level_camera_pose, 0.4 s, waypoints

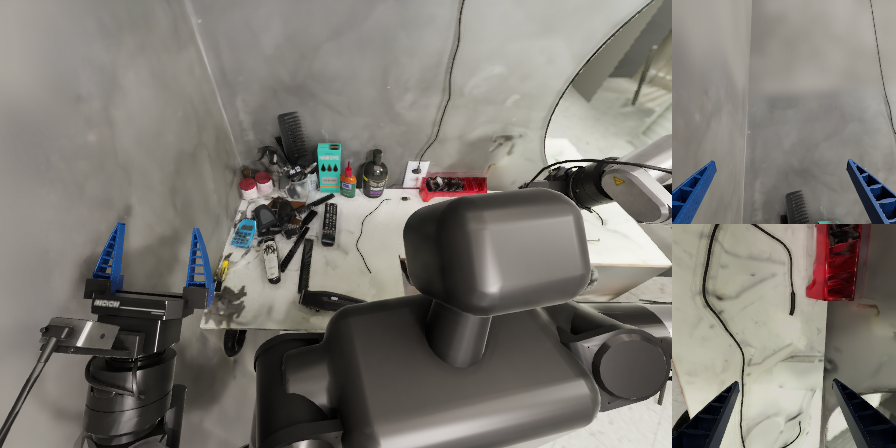R 557 539 527, 6 84 53, 4 -54 84, 75. L -239 295 226, 7 -57 82, 100 0 -9, 101. Camera 722, 0 77 64, 100 0 0
R639635382506584553504446584075 L440574306507443582600500491101

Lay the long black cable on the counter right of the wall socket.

R647621386508584554501446584090 L440574306508443582600500491101
